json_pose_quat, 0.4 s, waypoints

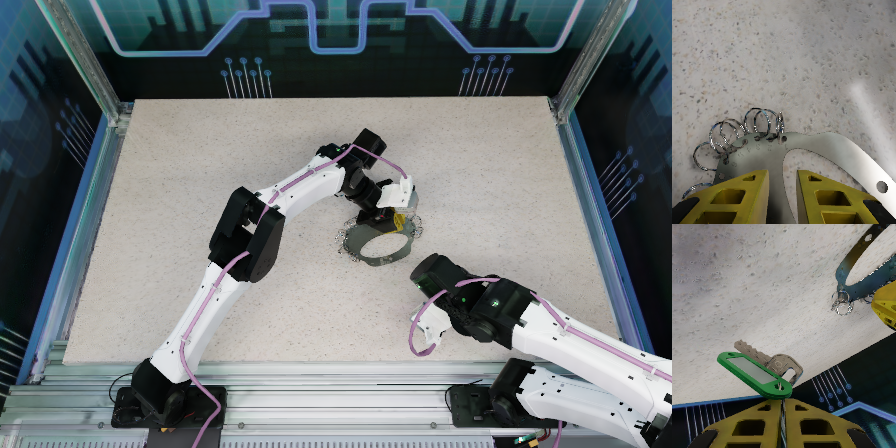R 205 -216 130, 66 -11 -74, 54 76 36, 3. L 374 -132 41, -22 -67 -70, -95 30 2, 16. Camera -159 -2 953, 50 1 -86, 0 -100 -1
{"right": {"position": [0.205, -0.216, 0.130], "rotation": [0.352, 0.336, 0.871, 0.070], "gripper": 0.003}, "left": {"position": [0.374, -0.132, 0.041], "rotation": [0.315, 0.549, -0.742, 0.222], "gripper": 0.016}}

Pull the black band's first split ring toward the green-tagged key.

{"right": {"position": [0.205, -0.216, 0.129], "rotation": [0.351, 0.335, 0.871, 0.069], "gripper": 0.000}, "left": {"position": [0.372, -0.143, 0.033], "rotation": [0.309, 0.556, -0.738, 0.227]}}
